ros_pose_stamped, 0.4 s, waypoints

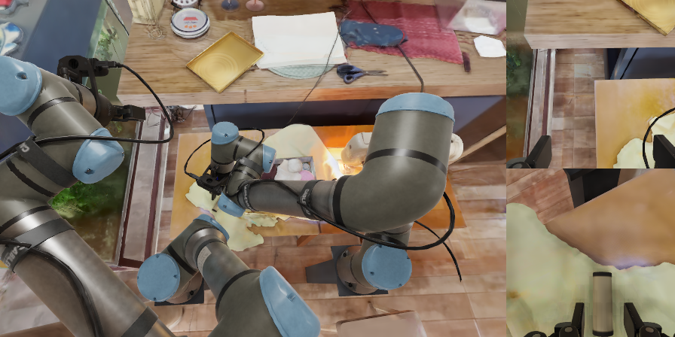R 260 169 46, -36 20 -91, 50 87 -1, 38. L 371 359 410, 47 -1 -88, -2 -100 1, 88. Camera -23 42 940, 41 0 -91, -5 -100 -2
right_pose: {position: {x: 0.2596, y: 0.1694, z: 0.0465}, orientation: {x: -0.254, y: -0.944, z: -0.051, w: 0.202}}
right_gripper: {position: 0.0380}
left_pose: {position: {x: 0.3708, y: 0.3591, z: 0.4100}, orientation: {x: 0.970, y: -0.008, z: 0.243, w: 0.006}}
left_gripper: {position: 0.0876}

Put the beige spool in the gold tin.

right_pose: {position: {x: 0.2507, y: 0.1742, z: 0.0230}, orientation: {x: -0.258, y: -0.943, z: -0.054, w: 0.203}}
right_gripper: {position: 0.0002}
